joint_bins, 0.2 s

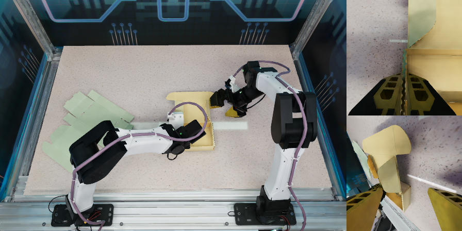R joints 3 117 84 -56 -39 4, 376 -181 66, -2 63 -78, -1 -78 -63, 86. L joints -59 113 69 -28 -30 -55, 282 -6 29, 57 2 -82, 2 -100 -1, 6. Camera -163 7 951, 50 -1 -86, -1 -100 0

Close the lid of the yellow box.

129 128 124 135 123 130 236 128 128 128 128 128 128 12
